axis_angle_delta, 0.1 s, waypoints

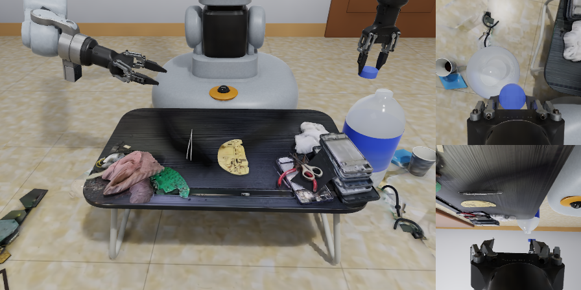R 390 -161 405, 8 95 -31, -100 9 0, 74. L 293 405 385, -1 -2 -100, 19 -98 2, 48. Camera 1103 11 716, -80 -3 -59, -3 100 -1

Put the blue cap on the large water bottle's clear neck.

right position: 0.0 0.0 0.0; rotation: -0.14 0.87 -0.48 0.1; gripper: 7.5
left position: -0.6 2.4 0.2; rotation: 0.20 0.02 0.98 4.2; gripper: 3.5
